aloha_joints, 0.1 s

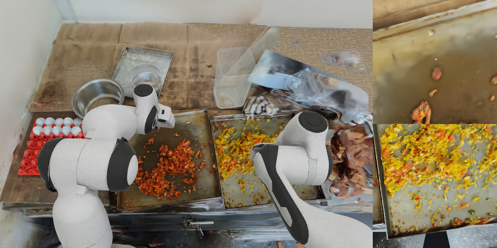R joints 0 -40 0 -158 1 119 45, 330 -267 319, 1 1 -100, 0 -100 -1, 78. L joints -3 23 -4 -125 2 148 43, 558 201 110, 0 -1 -100, -10 -99 1, 26. Camera 2 20 1164, 48 3 -88, 4 -100 -1
[-0.059, 0.406, -0.066, -2.179, 0.031, 2.587, 0.748, 0.34, -0.002, -0.691, 0.000, -2.756, 0.016, 2.077, 0.781, 1.00]

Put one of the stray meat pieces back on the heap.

[-0.075, 0.492, -0.055, -2.092, 0.048, 2.580, 0.726, 0.44, -0.002, -0.691, 0.000, -2.756, 0.016, 2.077, 0.781, 1.00]
